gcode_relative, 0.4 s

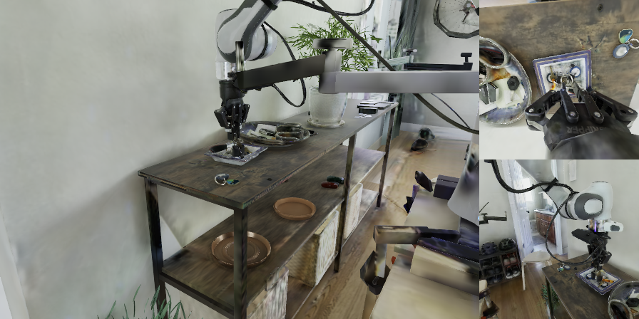R 637 -16 76, -2 -3 -100, 9 100 -3, 25. Camera 68 758 322, 55 -77 -32, -82 -58 0

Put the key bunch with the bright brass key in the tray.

G91 G1 X-0.6 Y-1.2 Z-1.6 A0.1 B-0.2 C0.1 S0.0
